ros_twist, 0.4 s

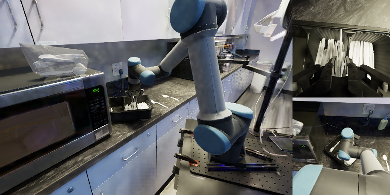R 548 -246 76, 14 -24 -96, -86 -52 0, 19. Camera 192 589 493, 28 -87 -41, -95 -30 -2

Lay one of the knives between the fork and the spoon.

twist: {linear: {x: -0.001, y: 0.001, z: 0.001}, angular: {x: 0.00, y: 0.00, z: 0.01}}
gripper: {position: 0.000}
